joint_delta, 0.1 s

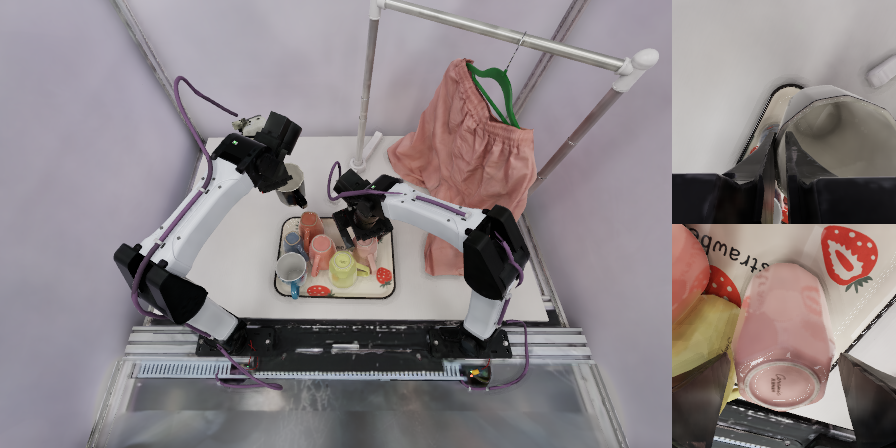R joints 45 107 85 -55 5 21, 259 -38 101, 21 11 -97, 41 -91 -1, 83. L joints -29 92 97 -68 -33 -47, 342 195 265, 60 27 -75, 44 -90 2, 6. Camera -112 16 856, 49 3 -87, 1 -100 -3

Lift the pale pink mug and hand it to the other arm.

R502500493499508504500 L500500500500500500494
